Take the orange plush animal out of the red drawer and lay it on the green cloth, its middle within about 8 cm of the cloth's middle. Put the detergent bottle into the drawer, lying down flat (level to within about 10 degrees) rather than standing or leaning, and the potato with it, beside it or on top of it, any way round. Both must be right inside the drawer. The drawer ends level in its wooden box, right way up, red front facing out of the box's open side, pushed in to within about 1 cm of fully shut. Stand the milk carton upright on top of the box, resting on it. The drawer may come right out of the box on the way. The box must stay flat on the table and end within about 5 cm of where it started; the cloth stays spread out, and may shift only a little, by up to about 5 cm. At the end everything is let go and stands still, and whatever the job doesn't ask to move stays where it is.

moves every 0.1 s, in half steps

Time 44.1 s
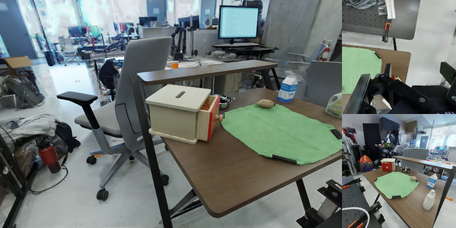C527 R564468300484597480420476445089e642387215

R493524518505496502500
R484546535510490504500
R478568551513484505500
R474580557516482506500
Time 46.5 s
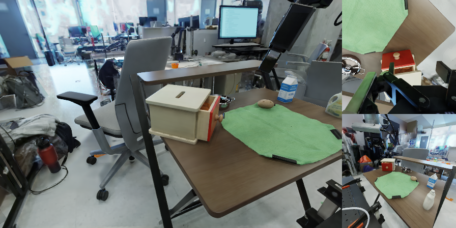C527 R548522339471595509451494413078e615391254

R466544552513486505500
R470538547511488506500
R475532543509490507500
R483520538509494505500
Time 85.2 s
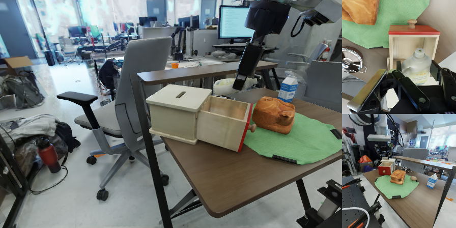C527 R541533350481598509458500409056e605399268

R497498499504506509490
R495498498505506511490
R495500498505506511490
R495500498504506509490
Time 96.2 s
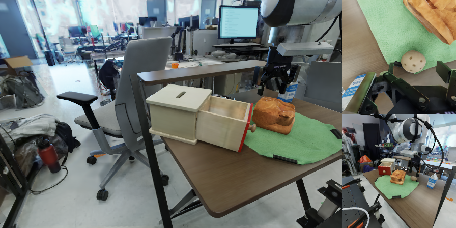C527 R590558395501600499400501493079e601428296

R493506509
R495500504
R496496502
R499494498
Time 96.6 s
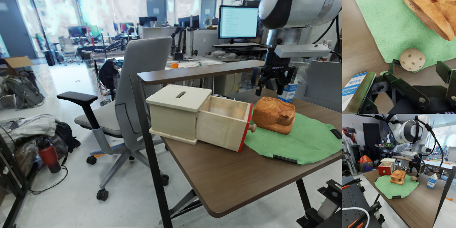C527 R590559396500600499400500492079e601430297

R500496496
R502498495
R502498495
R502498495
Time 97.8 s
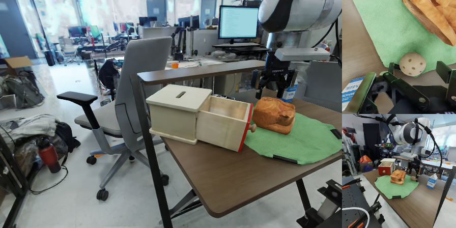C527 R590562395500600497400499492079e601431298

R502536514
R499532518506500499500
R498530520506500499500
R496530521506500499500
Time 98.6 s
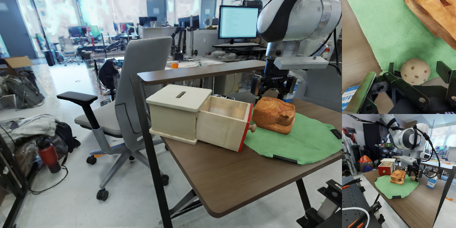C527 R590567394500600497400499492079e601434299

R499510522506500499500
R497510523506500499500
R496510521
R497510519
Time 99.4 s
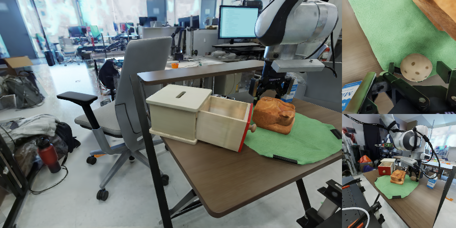C527 R590569397500600500400500492079e601436300

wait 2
R501498497
R501498497
R501498497
R501498497
R501498497
R501498497
R500498496500500500460
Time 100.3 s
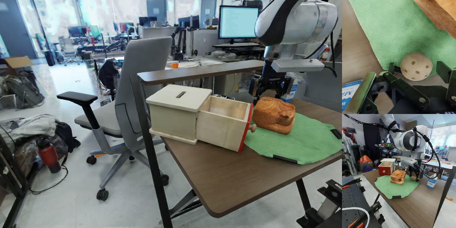C527 R590569397500600500400500492078e601436300

R500498496500500500460
R500498496500500500460
R500498496500500500460
R500498496500500500460
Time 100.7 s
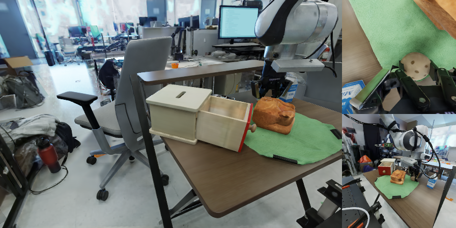C527 R590569397500600500400500492047e601436300

R500498496500500500460
R500498496500500500460
R500498496500500500460
R500498496500500500460
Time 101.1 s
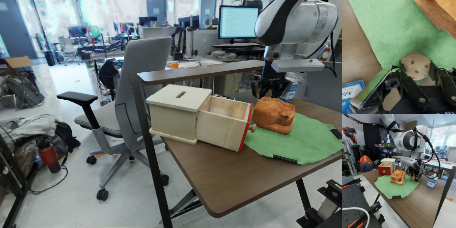C527 R590569397500600500400500492046e601436300

R501498497
hold
hold
hold
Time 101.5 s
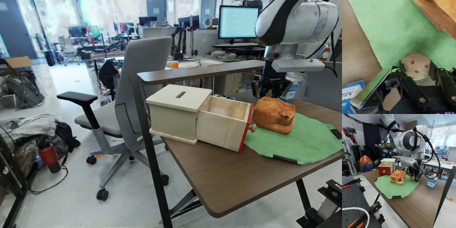C527 R590569397500600500400500492046e601436300

R497468499
R497440497
R484398487500492500490
R473366472497484499490
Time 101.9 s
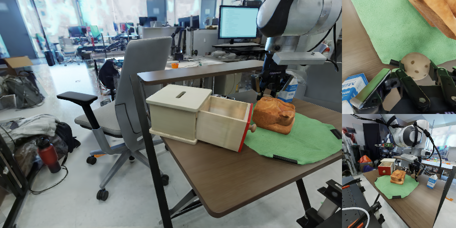C527 R588561398498600502400498491046e601431297

R460350452497474497490
R451348436497466497490
R446384425498462496490
R447422421498458496490
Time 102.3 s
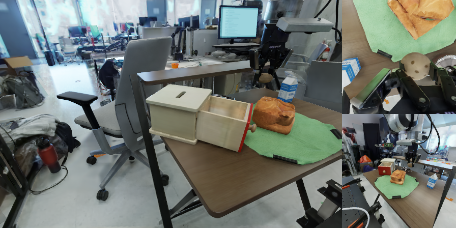C527 R578540392497600503403497477046e602417288

R450454424498458494490
R449480426498458494490
R445494432500456496490
R449498441501460497490
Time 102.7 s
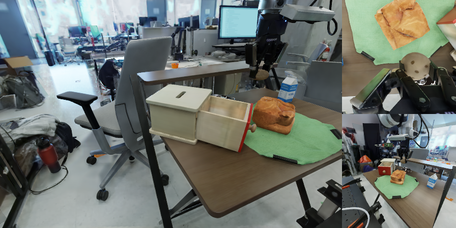C527 R568536380496600501409497458046e601411282

R446500445503458497490
R444498446504458498490
R446496451504460498490
R444496450506458498490
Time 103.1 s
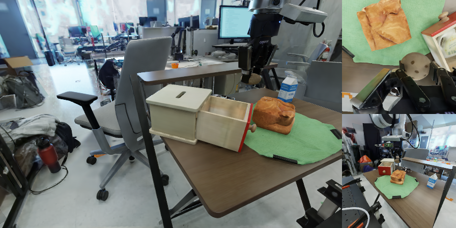C527 R558536371495600501419497441046e600408278

R443496448506456498490
R447496453506460498490
R445496452504458498490
R442496451504458498490
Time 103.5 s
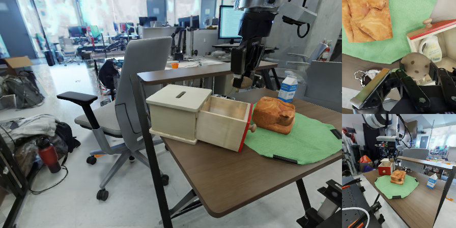C527 R547536362495600501432497427046e599406275

R444496456506460498490
R443504457506460498490
R440510456506458498490
R450514465504464498490
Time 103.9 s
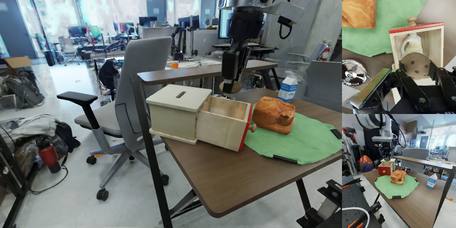C527 R537537354494600501447498415046e597406273

R465536480504474498490
R480554498504482498490
R492554512506488498490
R497562519503492497490
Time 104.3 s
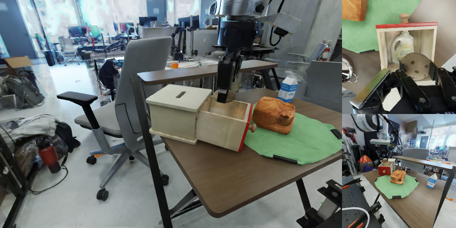C527 R534542350493600501454498411046e595407273

R496560521503494497490
R495556524503496497490
R491548525
R491542525
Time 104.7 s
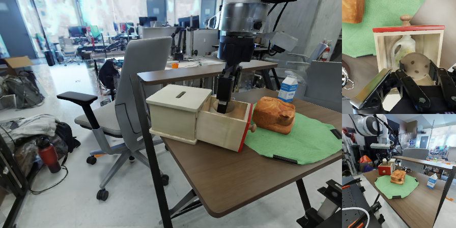C527 R534548349494600501455499411046e593410275

R489536526
R488534529
R487534530
R487534530
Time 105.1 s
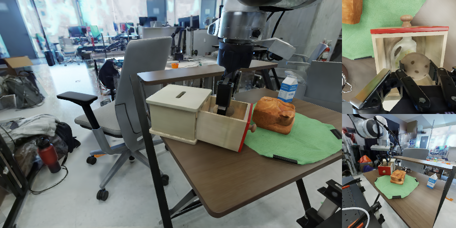C527 R534551349494600502455499411046e592411276

R487534530
R488528529
R488522529
R490516528
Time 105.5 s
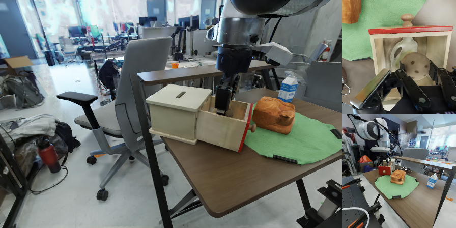C527 R534553349494600502455499411046e591413277

R490514528
R489514526
R489514526
R493514525
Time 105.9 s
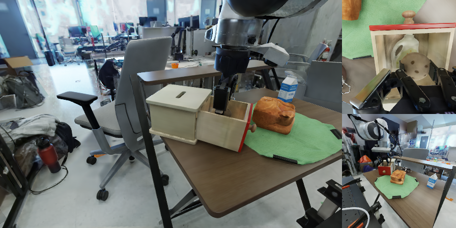C527 R533554351494600502455499411046e591414278

R495510519
R499506513
R503500507
R503496501
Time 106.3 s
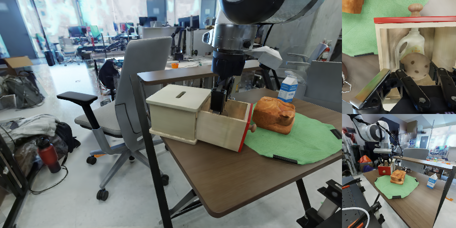C527 R532556353494600503456500410046e590416279

R503494497
R504494494
R504496494
R504496494
R504496494
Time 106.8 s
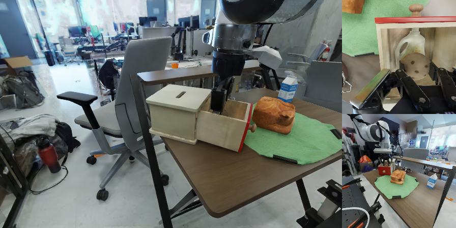C527 R532556353494600503456500410046e590416279

R502494495
R503494497
R503494497
R503496497
R503496497
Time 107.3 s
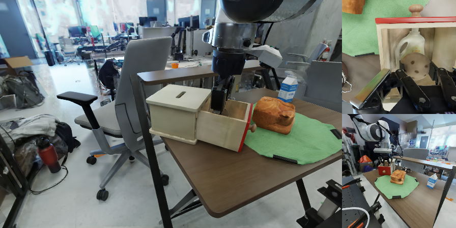C527 R532555353495600503456500410046e590416279

R502498495500500500519
R502500495500500500519
R502500495500500500519
R502502495500500500513
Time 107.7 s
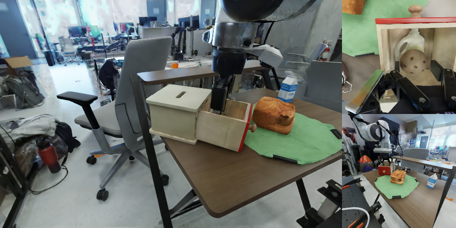C527 R532555353495600502456500410063e590416279

hold
hold
hold
hold
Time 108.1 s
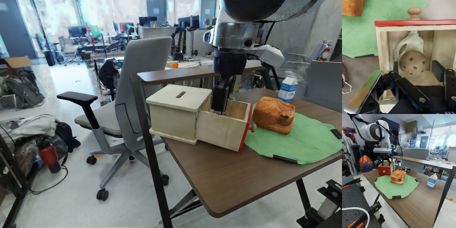C527 R533555352495600502456500410065e590415279

hold
hold
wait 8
R502474499
R504450498
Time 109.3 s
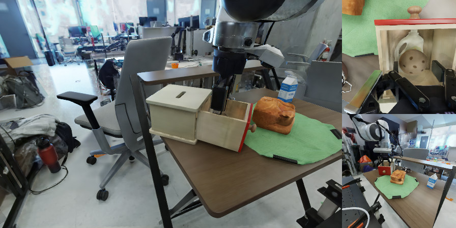C527 R532554353494600503456500410065e591414278

R525422487503500507500
R550404474505500513500
R576424459509500522500
R594452449512500532500
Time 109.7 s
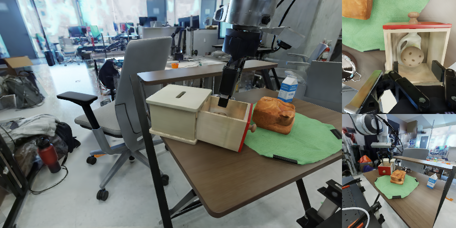C527 R537543352487599508456501410065e597407274

R590478446511500530500
R594494445513500529500
R587498450513500529500
R564494462512498523500
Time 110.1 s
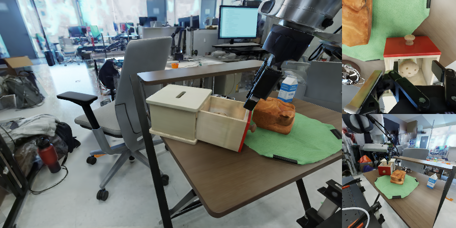C527 R549543344471595514455499411065e610400272

R557492471510498519500
R537518484509498516493
R522544491508498514493
R510560498505500513494
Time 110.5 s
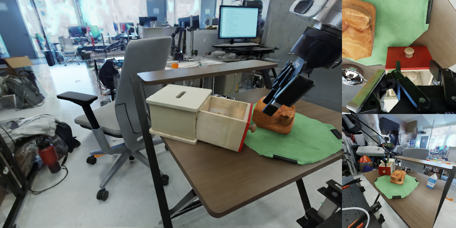C527 R557545340465592519456502410058e620401277

R492570506500500511500
R478564514498502512500
R469554520499502509500
R462540527499502509500
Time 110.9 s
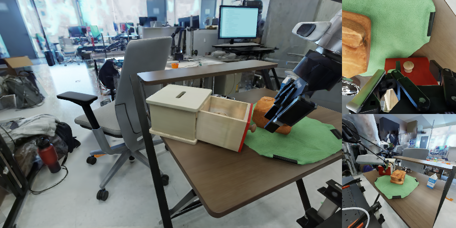C527 R558554338464592518456501410058e626408287

R464528528501502508500
R468522531501502508500
R471520528501502506500
R471520528
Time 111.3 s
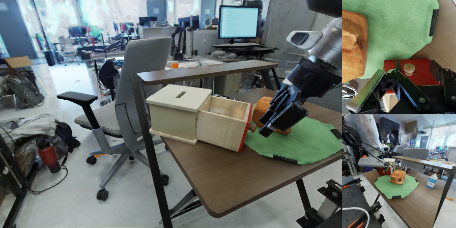C527 R556557339463591518456500410058e626412291

R472520527
R472522527
R476522525
R481518526
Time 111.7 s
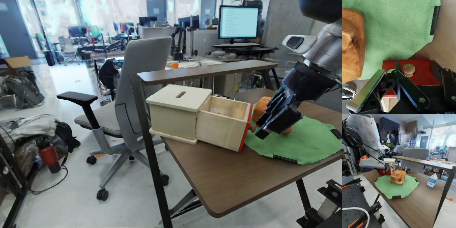C527 R555559340462591518456500410058e626414293

R482514525
R484510524
R484508524
R484506524
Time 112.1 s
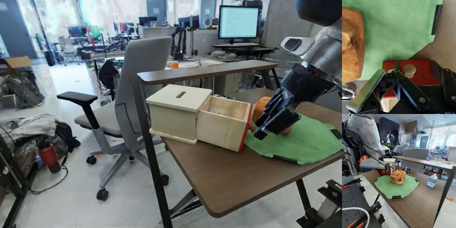C527 R554560340462591518456500410058e626416294

R487506521
R491506515
R494504507
hold
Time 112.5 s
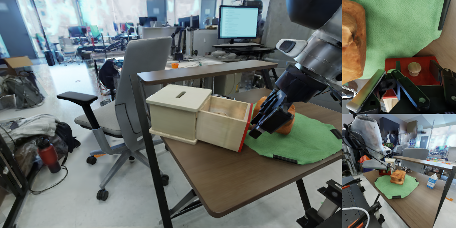C527 R552561343461590519455499411058e626417295

hold
R501498497
R501496497
R504496498
R504496498
R504496498
R504496498
R503496497
R503496497
R503496497500500500460
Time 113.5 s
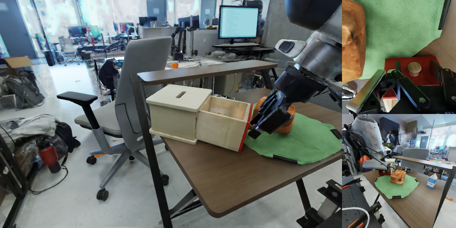C527 R552561343461590519455499411057e626418296

R503496497500500500460
R503498497500500500460
R503498497500500500460
R503498497500500500465
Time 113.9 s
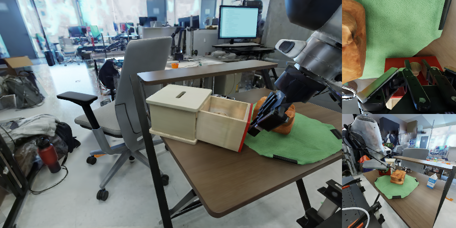C527 R552561343461590519455500410025e626418296

R503498497500500500475
R501498497500500500477
R501498497500500500477
R499498498500500500477
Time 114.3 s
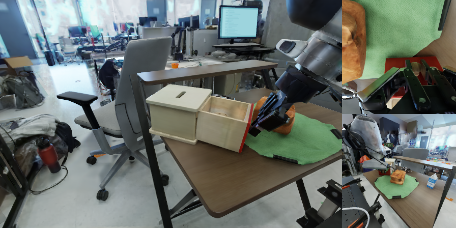C527 R553561343461590519456500410024e626417295

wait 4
R497498499500502500490
R498496496500506500490
R498496494497508499490
R497496493497510499490
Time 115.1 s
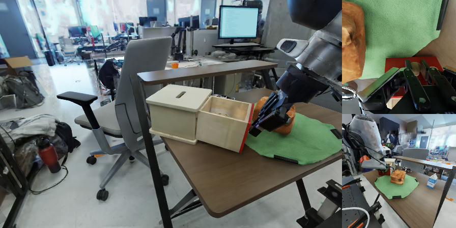C527 R553561342462590519455500411024e626417295

R497496493497510499490
R497496493499512498490
R497494493498512496490
R497496493498512496490
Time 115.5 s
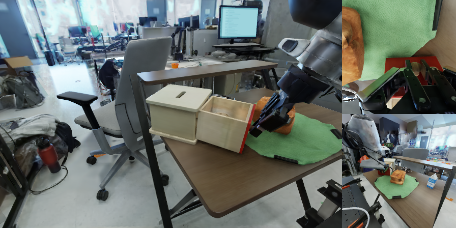C527 R553560341463591520451499413024e625417295

R493496494498512496490
R495496498500512496490
R492498497500510496490
R490498496501508497490
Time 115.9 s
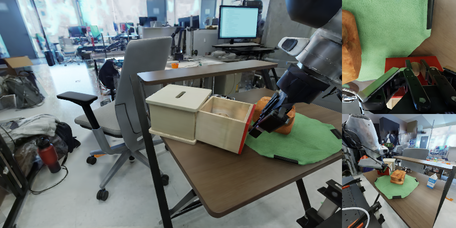C527 R552560339464591521448499414024e623416294

R491500499499504498490
R492500501499502498490
R494500507499498498490
R496500510499496498490
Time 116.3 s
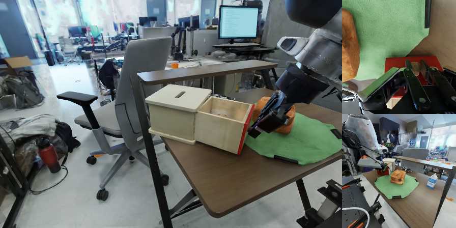C527 R551559339464591521449500414024e622416294

R495500513499494498490
R494502516497492499490
R493502518498490501490
R492502521500488500490
